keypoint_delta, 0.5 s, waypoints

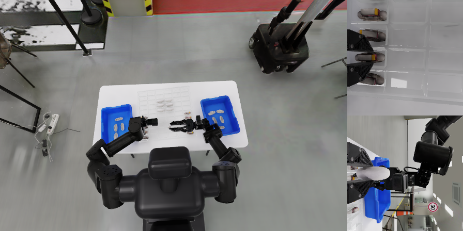R -23 1164 377, -100 -1 -6, -6 0 100, 22. L -233 1296 379, 0 100 0, 14 0 -99, 19. Camera 1328, 0 93 37, 100 0 0

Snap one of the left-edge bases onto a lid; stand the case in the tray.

R500500500498500522501500478 L501495500497501518502501480
